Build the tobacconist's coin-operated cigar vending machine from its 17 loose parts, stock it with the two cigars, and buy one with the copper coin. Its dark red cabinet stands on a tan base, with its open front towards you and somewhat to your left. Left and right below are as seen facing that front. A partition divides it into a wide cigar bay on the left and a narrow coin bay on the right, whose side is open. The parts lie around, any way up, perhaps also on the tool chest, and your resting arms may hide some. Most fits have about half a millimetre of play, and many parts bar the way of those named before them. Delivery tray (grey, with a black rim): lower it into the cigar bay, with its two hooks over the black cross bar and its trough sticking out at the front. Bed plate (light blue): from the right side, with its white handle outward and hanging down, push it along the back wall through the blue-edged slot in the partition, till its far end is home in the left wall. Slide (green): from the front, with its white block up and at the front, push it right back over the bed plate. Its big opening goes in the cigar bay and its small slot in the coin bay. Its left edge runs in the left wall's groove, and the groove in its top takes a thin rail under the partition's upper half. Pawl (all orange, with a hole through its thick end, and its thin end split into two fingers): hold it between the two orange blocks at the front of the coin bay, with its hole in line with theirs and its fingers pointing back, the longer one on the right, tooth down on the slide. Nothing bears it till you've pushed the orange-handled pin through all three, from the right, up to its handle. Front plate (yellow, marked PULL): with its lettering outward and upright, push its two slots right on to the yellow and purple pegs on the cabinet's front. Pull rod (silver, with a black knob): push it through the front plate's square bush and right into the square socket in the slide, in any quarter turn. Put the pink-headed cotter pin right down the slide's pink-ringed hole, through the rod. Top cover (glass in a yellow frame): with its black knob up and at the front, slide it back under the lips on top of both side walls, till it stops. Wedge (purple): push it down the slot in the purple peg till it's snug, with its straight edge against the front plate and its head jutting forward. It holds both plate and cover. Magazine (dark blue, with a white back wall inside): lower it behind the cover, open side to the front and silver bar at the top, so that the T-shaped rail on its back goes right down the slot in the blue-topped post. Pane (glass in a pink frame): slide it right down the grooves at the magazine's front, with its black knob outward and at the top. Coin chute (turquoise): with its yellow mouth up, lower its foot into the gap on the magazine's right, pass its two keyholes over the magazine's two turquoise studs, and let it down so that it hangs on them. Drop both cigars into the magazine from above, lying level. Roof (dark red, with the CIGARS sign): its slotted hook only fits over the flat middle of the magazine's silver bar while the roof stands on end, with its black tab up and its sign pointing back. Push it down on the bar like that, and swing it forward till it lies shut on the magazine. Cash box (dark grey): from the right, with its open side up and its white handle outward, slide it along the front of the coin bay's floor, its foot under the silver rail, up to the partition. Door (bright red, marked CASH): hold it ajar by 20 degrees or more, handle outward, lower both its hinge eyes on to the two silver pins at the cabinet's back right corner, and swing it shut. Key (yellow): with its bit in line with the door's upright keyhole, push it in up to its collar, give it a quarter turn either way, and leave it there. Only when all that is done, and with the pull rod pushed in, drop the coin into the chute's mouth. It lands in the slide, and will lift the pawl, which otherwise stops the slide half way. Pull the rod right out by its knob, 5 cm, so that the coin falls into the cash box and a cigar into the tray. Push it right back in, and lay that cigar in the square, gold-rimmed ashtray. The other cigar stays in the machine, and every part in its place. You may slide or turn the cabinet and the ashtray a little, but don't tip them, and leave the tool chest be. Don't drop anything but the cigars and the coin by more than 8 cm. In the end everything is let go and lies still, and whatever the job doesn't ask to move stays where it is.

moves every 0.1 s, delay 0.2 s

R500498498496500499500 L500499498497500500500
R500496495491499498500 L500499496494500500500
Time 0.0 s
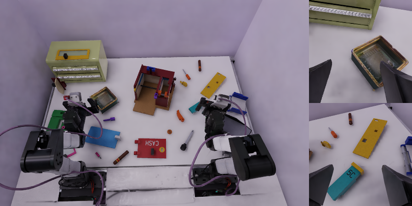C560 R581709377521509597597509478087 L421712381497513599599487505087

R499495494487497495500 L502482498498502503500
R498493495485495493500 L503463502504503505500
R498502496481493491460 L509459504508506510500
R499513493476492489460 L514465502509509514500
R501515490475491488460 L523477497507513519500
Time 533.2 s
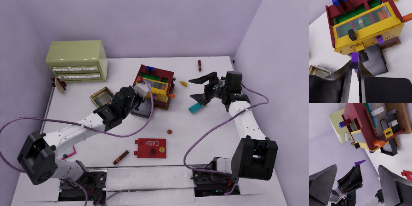C560 R552684379440548564518586453075 L494686374541537583582526448011

L515477511510493485490
L515478510510493485490
L515479509510493485490
L514480509509493485490
L513482508509494486490
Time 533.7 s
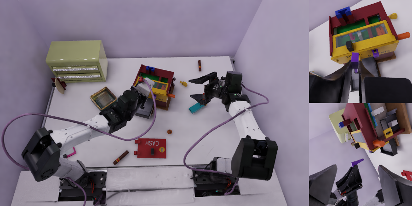C560 R552684379440548564518586453075 L498684376539527588587521455011

L512482508508494486490
L511483507508494487490
L511483506508495487490
L510483506508495488490
L509484505507495488490
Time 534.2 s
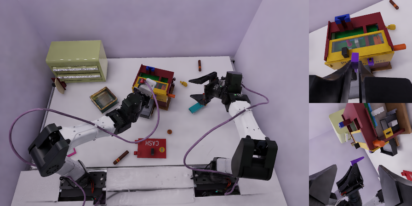C560 R552684379440548564518586453075 L502685377537519591590515460011

L509483505507495488490
L509484505507496488490
L509485504506496489490
L508487504506496490490
L508486503506497490490
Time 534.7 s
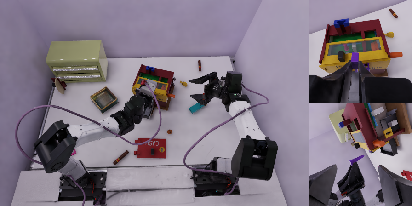C560 R552684379440548564518586453075 L505685379534512593593510465011

L508485503506497490490
L507486503506497490490
L507485503506497490490
L506486503505497490490
L506487503505497490490
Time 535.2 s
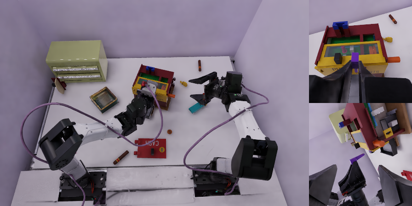C560 R552684379440548564518586453075 L507685379532507595594507468011

L506486503505497490490
L507486502505498490490
L507491501505498492490
L507493501504499492490
L505494501504499494490
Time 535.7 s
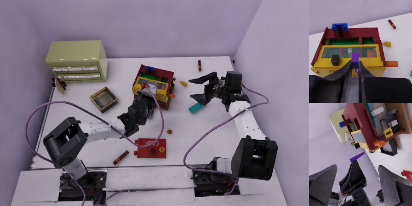C560 R552684379440548564518586453075 L508685380530503595595502470011

L504495501503499495490
L502494502503499495490
L502496502502499496490
L502498502502499497490
L502497502502499497490
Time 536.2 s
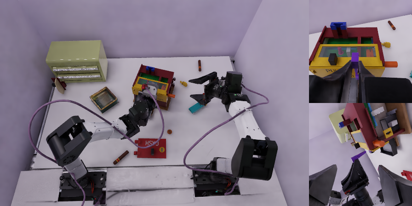C560 R552684379440548564518586453075 L508687380530502596596502470011

L502494502502499496490
L502491502502499496490
L502489502503499496490
L502489502503499496490
L502489502502499496490
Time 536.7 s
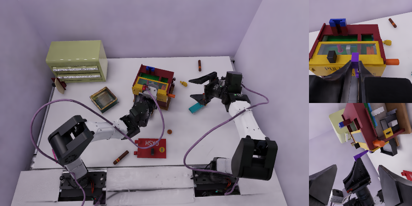C560 R552684379440548564518586453075 L508689380529503596596502470011

L502490501502499496490
L502492501502499497490
L502492501502500497490
L503494501
L503495501
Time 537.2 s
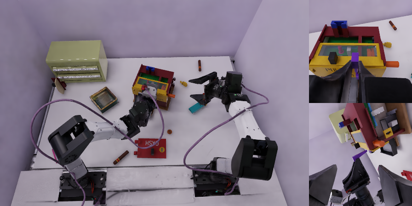C560 R552684379440548564518586453075 L508688380528501596596500472011

L503497500
L502498500
hold
hold
hold
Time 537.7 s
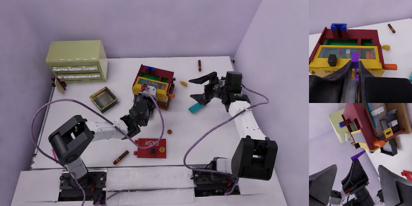C560 R552684379440548564518586453075 L509687381528499596596499472011

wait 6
L501502499
L502503499
L502504499
L503505499499501501490
L503505499
L502505499
L502504499
L502504499
L501502499
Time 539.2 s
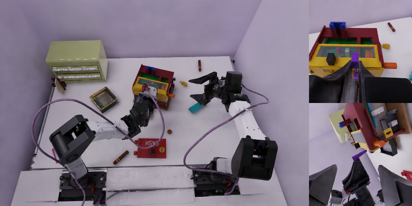C560 R552684379440548564518586453075 L509688381529500596596500471011

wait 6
L501502499
hold
L500502500
hold
hold
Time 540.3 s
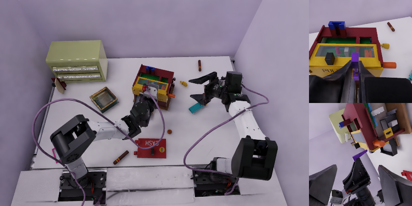C560 R552684379440548564518586453075 L510688380529500596596500471011

hold
L498502501
L497502501
L497503502
L497504501
L497505501500499501490
L498506501
L497507501
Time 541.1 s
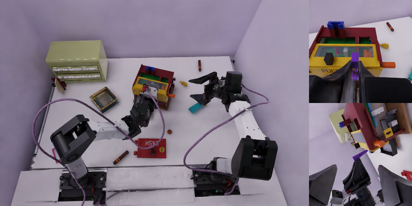C560 R552684379440548564518586453075 L510688380530500596596499470011

L497507501499499502490
L495505502
L494504502
L493504502500499501490
L493504502
L493503502
L494502502
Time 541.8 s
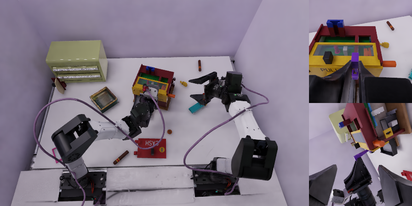C560 R552684379440548564518586453075 L510690380530500595595500470011

L496502501
L499502500
L501502500
L502501500
hold
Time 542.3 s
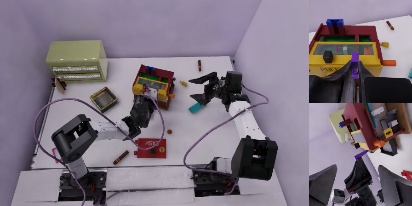C560 R552684379440548564518586453075 L510690380530500595595500470011

hold
L499502501
L498504502
L498505502
L497506502
L496507502
L495508502
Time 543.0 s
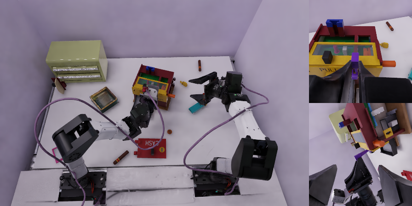C560 R552684379440548564518586453075 L510690380530499595595499470011

L495508502
L495508502
L495508501
L495508501
L495508501
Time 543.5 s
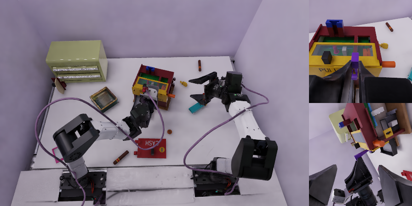C560 R552684379440548564518586453075 L510690380530499595595498470011

L495508501
L496508500
L497508500
L497508500
L498507500498500502490
L498507501498500502490
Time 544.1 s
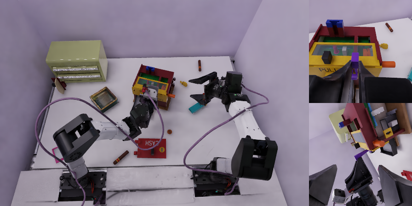C560 R552684379440548564518586453075 L510690380530498595595498470011

L498507500498500502490
L498507500498500502490
L498507500498499502490
L498507500498499502490
L498507501498499502490
L498507500498500502490
L498507500498500502490
L498507500
L498506501
L498505500
L499505500
L498505500
L498505500
L499505500
L498505500
L498505500
L499505500
L499505500
L499506500
L499506500
L499507500
L499507500
L499507500
L499507500
L499507500
L499507500
L499507500
L499507500
L499507500
L499507500
L499507500
L499507500
L499507500
L499507500
L499507500
L499507500
L499507500
L499507500
L499507500
L498505501
L498503501
L498502501
L497500501
L497502501
L498503501
L496503501
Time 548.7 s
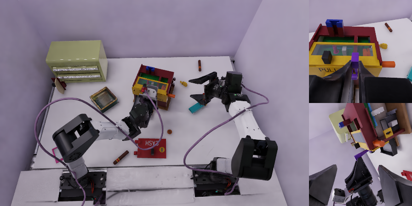C560 R552684379440548564518586453075 L510690380531498595595497469011

L495503501
L494503502
L492503502
L493503502500498503490
L493503502500498503490
L496503500500497503490
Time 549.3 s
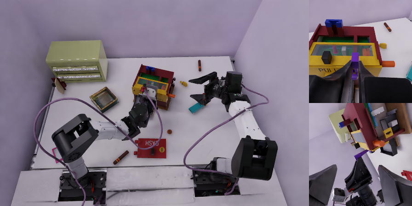C560 R552684379440548564518586453075 L510690380532498595595497468011

L498503499500498503490
L500503499500498503490
L501503499500497503490
L503503498500497503490
L505503498500497503490
L505503498500497503490
L504503498500498503490
L502503499500498503490
L501504500500498503490
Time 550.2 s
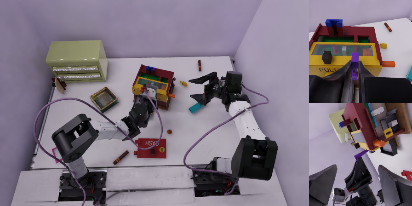C560 R552684379440548564518586453075 L510690380531499595595496469011

L500505500500498503490
L499505500500498503490
L499505500500498503490
L499505500500498503490
L499505500500498503490
L499505500500498503490
L499505500500498503490
L499505500500498503490
L499505500500498503490
L499505500500498503490
L499505500500498503490
L499505500500498503490
L499505500500499503490
L499505500500499503490
L499505500500499503490
L499505500500499503490
L499505500500499503490
L498504500499498503490
L497502500499498503490
L496501501499498503490
L495500501498498503490
L495501501498498503490
L495503501498498503490
L494503501498498503490
L493503501499498503490
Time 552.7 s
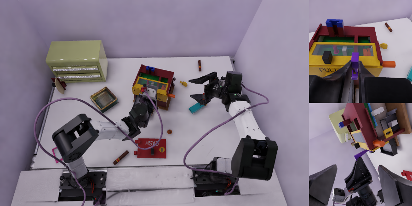C560 R552684379440548564518586453075 L510690381531499595595497469011

L491503502499498503490
L490503502499498503490
L490503502499498503490
L490503502499498503490
L493503501498498503490
L496503500498498503490
L497503499498498503490
L499503499498498503490
L501503499498498503490
L502503498498498503490
L502503498499498503490
L502503498
L500504499
L499504500
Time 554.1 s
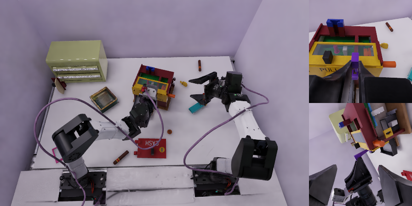C560 R552684379440548564518586453075 L510690381530499595595497470011

L499505500
L498506500
L498507500
L497508500
L497508500
L497508500
L497508500499499503490
L497508500499499503490
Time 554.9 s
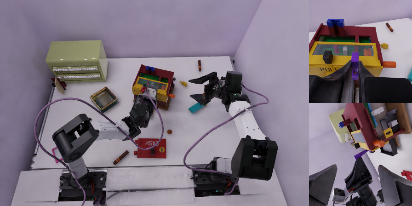C560 R552684379440548564518586453075 L510690380530499596595497470011

L497508500498499503490
L498508500498499503490
L498507500498499503490
L498507500498499503490
L498507500498499503490
L498507500498499503490
L498508500498499503490
L498507500498499503490
L498508500498499503490
L498508500498499503490
L498508500498499503490
L498505500
L498503500499500502490
L499501500
L499499500500500501490
L499497500
L500495500
L500492500
L500488499498500503490
L500488499498500503490
L500489499
L499489498
L500484499
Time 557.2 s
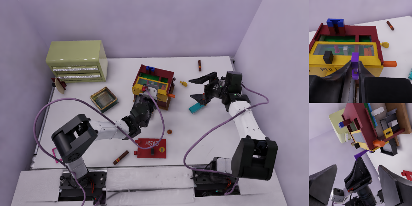C560 R552684379440548564518586453075 L510691381529502596596500471011

L500483499503500497490
L501483499503500497490
L500483499503500497490
L500483499503500497490
L500483499503500497490
L500483499502500497490
L500484499503500497490
L500484499503500497490
L500483499503500497490
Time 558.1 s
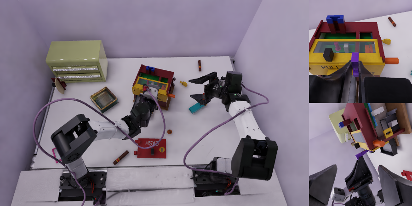C560 R552684379440548564518586453075 L509692380529504595596501470011

L500483500503500497490
L500484500503499497490
L500484500503499496490
L500484500503499496490
L500484501502499497490
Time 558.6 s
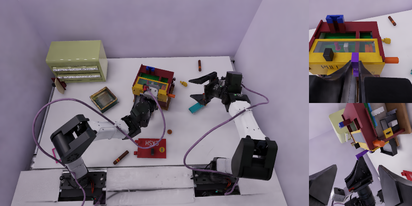C560 R552684379440548564518586453075 L509692380530505595595502470011

L499485502500499497490
L500486502498498497490
L500487502497498497490
L499487502498498496490
L499487502500498495490
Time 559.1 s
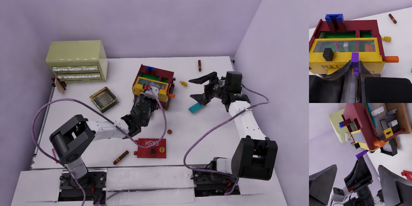C560 R552684379440548564518586453075 L510692380530508595595504470011

L499487502501498494490
L499486502502498494490
L499486502502498494490
L499486502502499494490
L499486502502499495490
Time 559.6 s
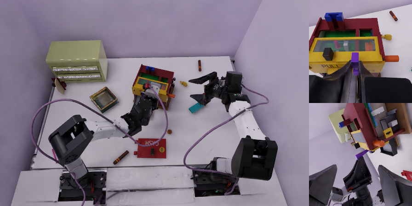C560 R552684379440548564518586453075 L510692380529510595595503470011

L499487502502499495490
L500487502503499496490
L500487502503499496490
L500486502503499496490
L500487502503499496490
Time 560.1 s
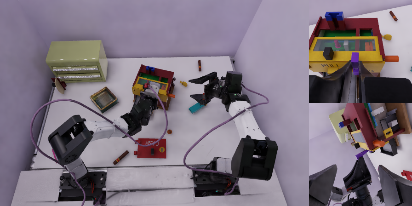C560 R552684379440548564518586453075 L510692380529511595596502471011

L500487502503499496490
L500487502503499497490
L500488501502500497490
L500487501502500497490
L500486502503500497490
L500486502503500497490
L502489503503500497490
L507494502502503498490
L511496501501504498490
L512497501501505498490
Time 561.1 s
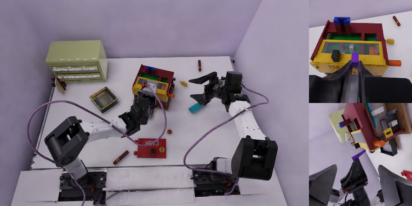C560 R552684379440548564518586453075 L506688381524509597597501475011

L512498501501505498490
L513500500501506498490
L513500500501506498490
L514502499501506498490
L516504498501506498490
L516505498501506498490
L517506498501507497490
L518508497501507497490
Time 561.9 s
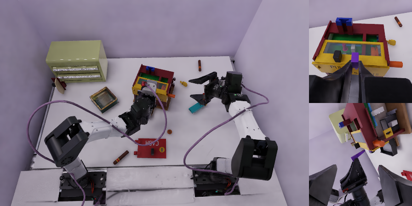C560 R552684379440548564518586453075 L506687381523508597597501477011

L519509497501507497490
L518510497501507497490
L518511497501507498490
L515512498500507498490
L513513499500507499490
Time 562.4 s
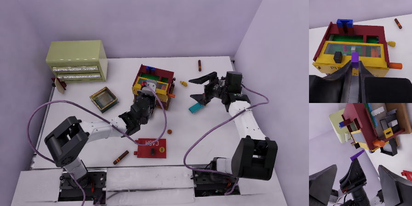C560 R552684379440548564518586453075 L506686381523507597597500477011

L511514499500507499490
L509515500500507499490
L509514500500507499490
L511513500500507499490
L515512498500508499490
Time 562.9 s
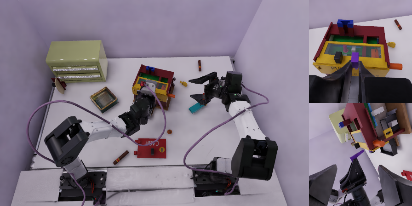C560 R552684379440548564518586453075 L505687381522507597597499478011

L517513496500508499490
L518514496500508499490
L518515496500508499490
L519517496500508499490
L520519495499508500490
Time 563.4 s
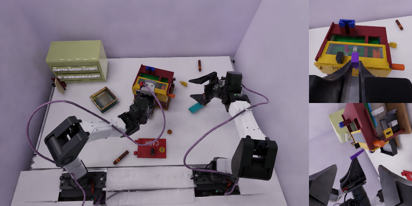C560 R552684379440548564518586453075 L505687382522506597598499478011

L519520495499508500490
L518521496499508501490
L517521496499508501490
L518521496499508501490
L518521496498508501490
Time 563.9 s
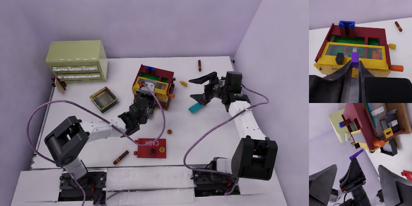C560 R552684379440548564518586453075 L505686382522505597598498478011

L516519496498507501490
L514513495499507501490
L513513496498507500490
L513512496498507500490
L513512497497506500490
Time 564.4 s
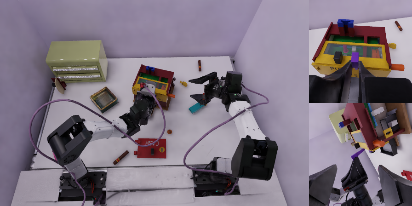C560 R552684379440548564518586453075 L506688382522504597597499478011

L513512497497506501490
L513512497496506501490
L512513497496506501490
L512513497496506501490
L512512497496506501490
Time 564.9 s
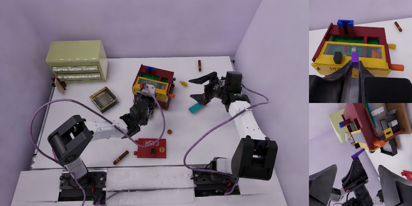C560 R552684379440548564518586453075 L506688382522503597597499478011

L512513497496506501490
L512512497496506501490
L512513497496506501490
L512513497496506501490
L512514497496506501490
L512514497496506501490
L512514497496506501490
L512514497496506501490
L512514497496506501490
L512514497496506501490
L512514497496506501490
L512514497496506501490
L512514497496506501490
L512514497496506501490
L512514497496506501490
L512514497496506501490
L512514497496506501490
L512514497496506501490
L512515497496506501490
L512514497496506501490
L511514497496506501490
L511515497496506501490
L511514496496506501490
L511511496496506501490
L511508496496506501490
L511505496496506501490
L511502496496506501490
L511499496496506501490
L511495496496506501490
L511492496496506501490
L510489496497506500490
L509490496497506499490
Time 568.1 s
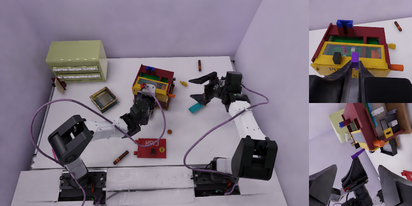C560 R552684379440548564518586453075 L506688382523504597597500477011

L508490496498505499490
L506490496498504498490
L504490496499503498490
L504490496499502498490
L503490497499502498490
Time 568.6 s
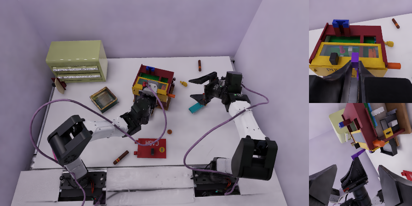C560 R552684379440548564518586453075 L508688382526506596597501474011

L502490497
L500490498
L497487500502498498490
L496484503503497496490
L496484504503497496490
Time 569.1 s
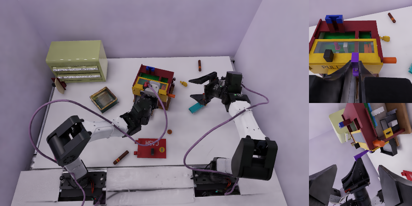C560 R552684379440548564518586453075 L510690380530510595595501470011

L497489504503498497490
L497494503502498498490
L496498502
L497499502
L497500502
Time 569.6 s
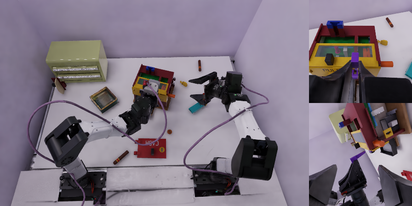C560 R552684379440548564518586453075 L510686380530508595595499470011

L498502501
L499503500
L499504500
L499505500
L499505499
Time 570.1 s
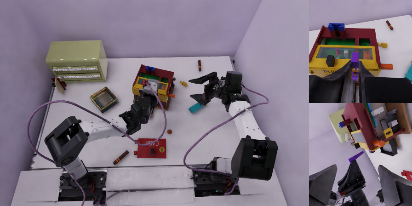C560 R552684379440548564518586453075 L510684381529506596596497471011

L499505499
L499505499
L498507500498500502490
L498508501498499502490
L498509501497499502490
L498511501497499502490
L498512501497499503490
L498513501497499502490
L498514501497499502490
L498515501497500502490
L499514501497500502490
L499513502497500502490
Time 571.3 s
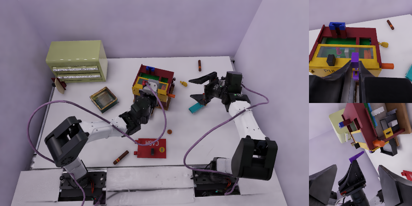C560 R552684379440548564518586453075 L509685380529506596596498471011

L500511502
L500511502
L499511502
L500511502
L500510502
L500509502
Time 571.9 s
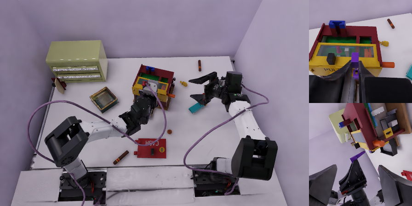C560 R552684379440548564518586453075 L509686380528507596596498472011

L500504501
hold
L500498500
L500497500
L500497500
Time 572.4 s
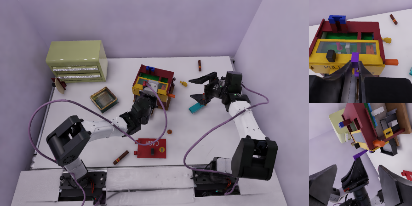C560 R552684379440548564518586453075 L509689381528510596596499472011

L501497500
L501497500
L501497500
L500497500
L500497500
L501497500
L502497499
L504497498
L504497498
L505497497501501499490
L505497497
L505497497
L505497497
L505497497
L504497498
L503497499
L503497499
L503498499
L502499499
hold
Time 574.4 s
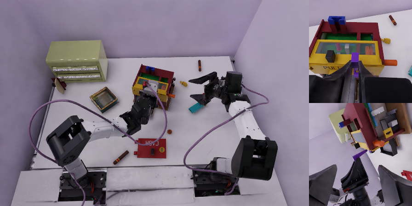C560 R552684379440548564518586453075 L509689381528509595596499472011

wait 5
L501501501
L501502501
L501503501
L500504501
L500503500499500501490
